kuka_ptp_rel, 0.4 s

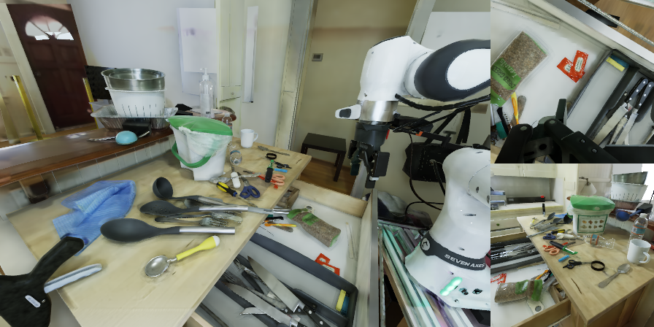R joints 4 -47 -8 -158 -2 106 -15, 275 -7 164, -9 9 -99, -23 97 11, 83. Camera 473 542 440, 22 -87 -44, -96 -27 5

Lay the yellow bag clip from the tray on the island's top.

PTP_REL {A1 5.53, A2 7.44, A3 1.47, A4 -2.46, A5 0.87, A6 9.35, A7 -4.53}
GRIP(80.9)
